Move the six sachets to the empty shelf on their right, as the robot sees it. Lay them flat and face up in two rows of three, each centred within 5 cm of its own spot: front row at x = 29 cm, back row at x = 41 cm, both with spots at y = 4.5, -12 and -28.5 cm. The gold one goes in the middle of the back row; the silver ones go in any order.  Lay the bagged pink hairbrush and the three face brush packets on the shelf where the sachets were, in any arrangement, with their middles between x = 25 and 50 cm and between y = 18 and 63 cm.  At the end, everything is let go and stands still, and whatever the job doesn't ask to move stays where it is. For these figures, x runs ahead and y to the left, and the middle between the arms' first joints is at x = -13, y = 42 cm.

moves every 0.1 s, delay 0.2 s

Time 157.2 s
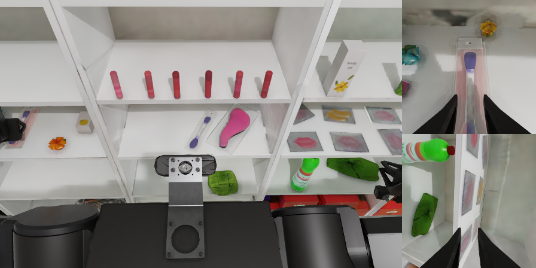C550 R629665362479538590492408537021e627580289 L346673402495563577600500507033e352614293

L500482502
L501485501
L499486501
L500486501
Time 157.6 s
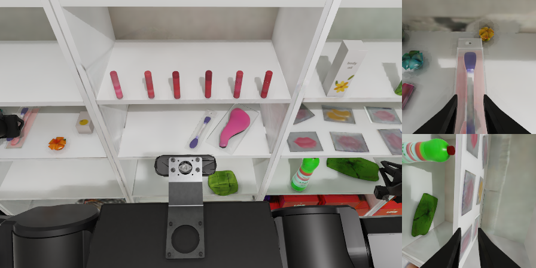C550 R629665362479538590492408537021e627580289 L346670403495563577600500507033e351613293

L500487502
L500486502
L499490501
L499495500
hold
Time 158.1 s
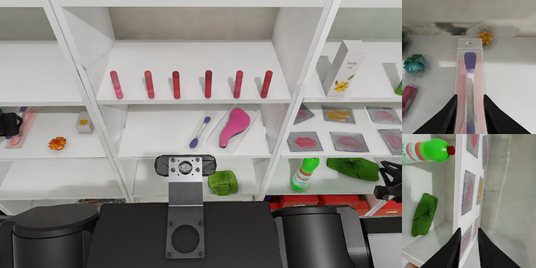C550 R629665362479538590492408537021e627580289 L346667403495562578600500507033e351613292

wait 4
L503499494500502499490
L507499487500504500490
L513501467500508501490
L521508451498513500490
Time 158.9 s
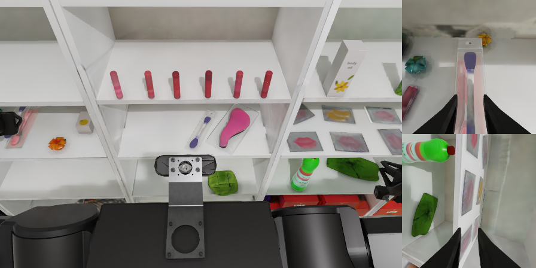C550 R629665362479538590492408537021e627580289 L346665402496561579600500506033e351610290

L526513437495516501490
L528511435496516501490
L531511433495517500490
L532512433495517500490
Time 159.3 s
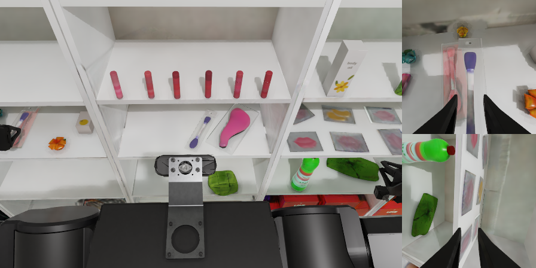C550 R629665362479538590492408537021e627580289 L355663386510558581599501487033e353597280

L537511438496517500490
L542511441496517500490
L552510449496517499490
L558509455496517499490
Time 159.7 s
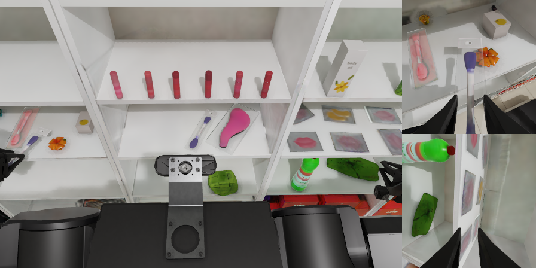C550 R629665362479538590492408537021e627580289 L369663363528559576593503463033e357582271

L566507465497518498490
L569506471497517498490
L571504481499516498490
L574504486499515497490
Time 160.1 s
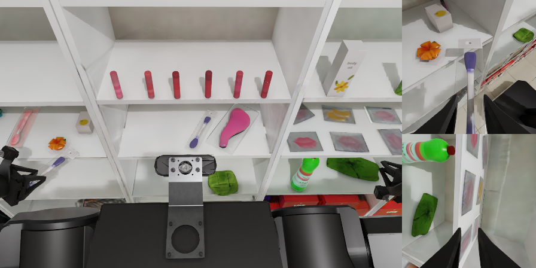C550 R629665362479538590492408537021e627580289 L391665349544562565582502442033e360578269

L578504493499516496490
L579501497499516496490
L576499504501513497490
L576499506501512496490
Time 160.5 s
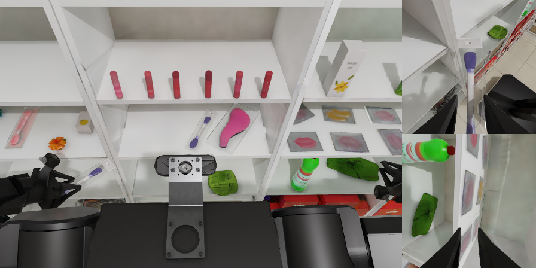C550 R629665362479538590492408537021e627580289 L416668345555564554570500429033e356586274

L575498509501510496490
L571497514502507496490
L567497520502503496490
L562498524501500496490
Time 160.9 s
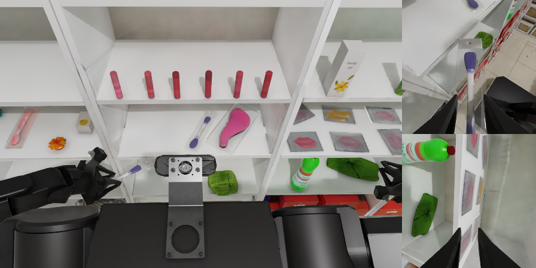C550 R629665362479538590492408537021e627580289 L442670351560564548562500422033e352611292

L557498531501495496490
L550501537500491497490
L543504542499487498490
L533507550499482499490
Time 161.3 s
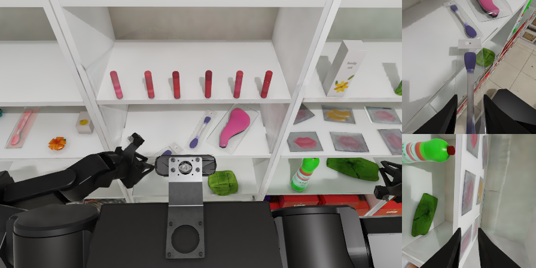C550 R629665362479538590492408537021e627580289 L464668364558561554567501426033e362638318

L530507551499481499490
L528509551499481500490
L527513550498483501490
L525517549498483502490
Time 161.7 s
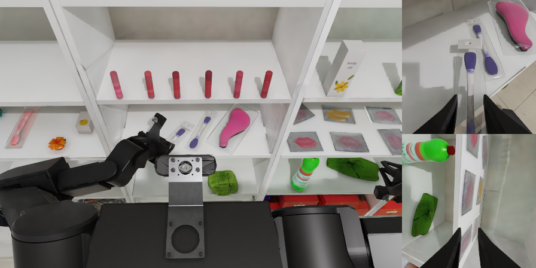C550 R629665362479538590492408537021e627580289 L475668384543560568585499447033e382653339

L516523536499489502490e535516514
L512528522499496502490e519518500
L501526510498497501490
L500520506497498501490
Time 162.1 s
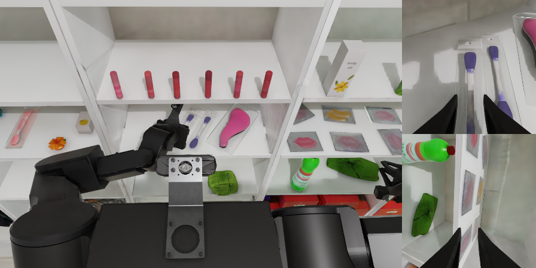C550 R629665362479538590492408537021e627580289 L483672400531560574592500462033e399657351

L503509501
L503508499
L504508498499500500516
L504508498499500500516
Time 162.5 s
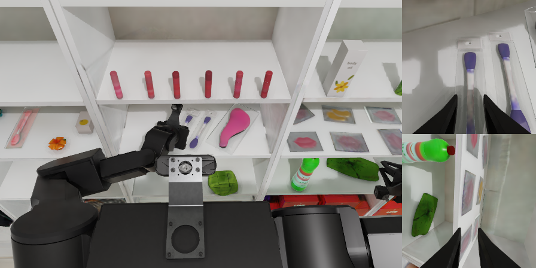C550 R629665362479538590492408537021e627580289 L482676402528560575593501464033e399659350

L504509497498500500512
L503509497
L502506498
L501503500
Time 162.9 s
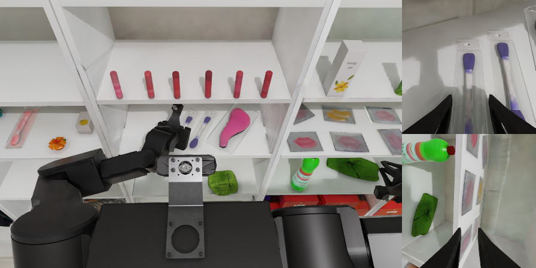C550 R629665362479538590492408537021e627580289 L482677402528561574593500464047e399660350

L501502500
L501499500
L500497499
L498488494
L496480490
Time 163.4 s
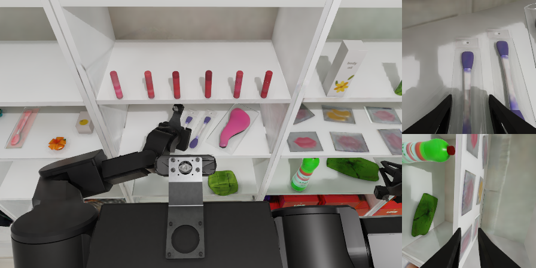C550 R629665362479538590492408537021e627580289 L483678402528561574593500464047e400660350

L494476482
L491476478503502500500
L490484481
L494487487
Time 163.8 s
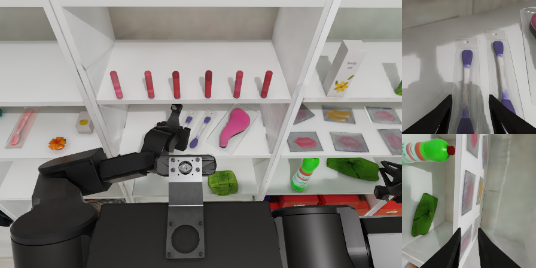C550 R629665362479538590492408537021e627580289 L482673397528562573594499466047e400658351

L496490495
L497492498
L497494500
L497494500
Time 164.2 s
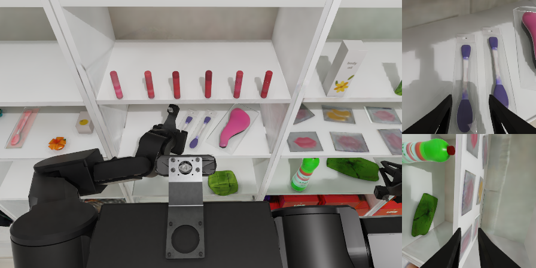C550 R629665362479538590492408537021e627580289 L480671393529562573593499464047e398657350

L497494500
L497494500
L497495501
L498498500
hold
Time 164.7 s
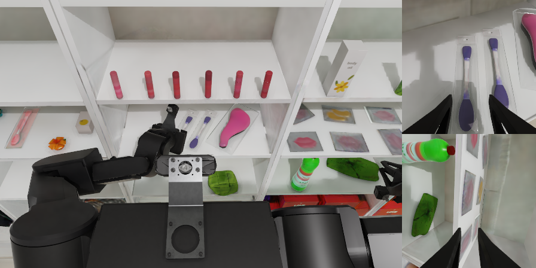C550 R629665362479538590492408537021e627580289 L480670393529561574593500464047e397656350

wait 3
L497499496501502499500
L494499492501503499500
L485501480502507499509
L480502471503511498509
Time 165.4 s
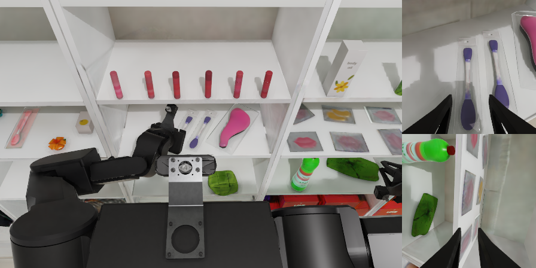C550 R629665362479538590492408537021e627580289 L479669392530560575593501463047e394655349

L470502461503513497514
L467497458505514496509
L460496458505512497512
L455497462504510498508
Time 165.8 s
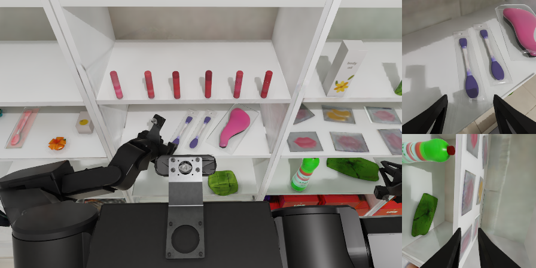C550 R629665362479538590492408537021e627580289 L471668381544554572585502447061e379653335

L447497471502504499509
L441498478501499500506
L438498486499495501505
L435500492497492502500
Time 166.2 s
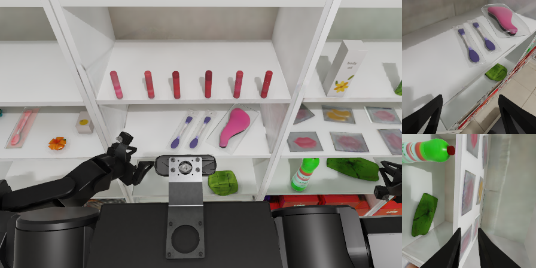C550 R629665362479538590492408537021e627580289 L454666367555547569577502437073e358635308

L432499501498489503500
L427504507496485504500
L426504512496484504500
L427504514496485504500
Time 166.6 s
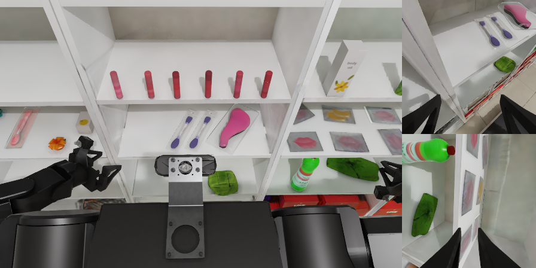C550 R629665362479538590492408537021e627580289 L430664362549549573583500444076e352606288

L427504518496484503500
L426503521497483503500
L427502524498483502500
L427502526499483502500
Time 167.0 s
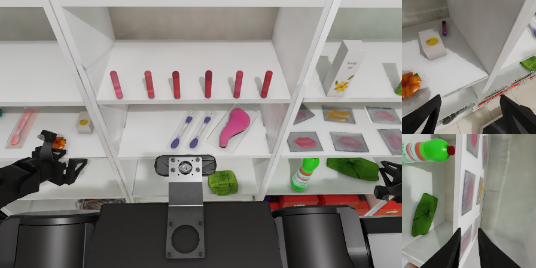C550 R629665362479538590492408537021e627580289 L404664366533554577592499461076e354591279

L427502529499483502500
L429502530498483501500
L432502534500484501500
L437501537501485500500
